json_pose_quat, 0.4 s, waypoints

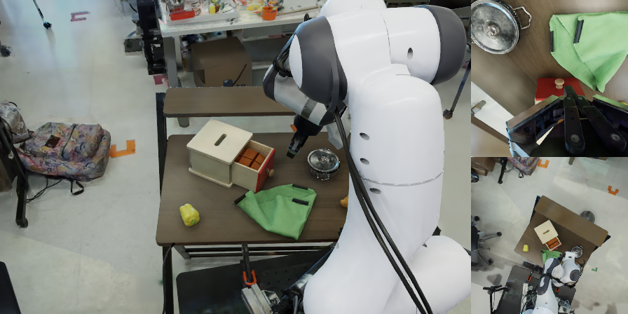R 572 -22 149, 15 23 -96, -82 57 1, 0. Camera -291 266 984, 72 -11 -69, -15 -99 0
{"arm": {"position": [0.572, -0.022, 0.149], "rotation": [0.121, -0.461, 0.876, 0.067], "gripper": 0.000}}

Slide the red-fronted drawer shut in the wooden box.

{"arm": {"position": [0.574, 0.004, 0.097], "rotation": [0.144, -0.458, 0.873, 0.079], "gripper": 0.001}}
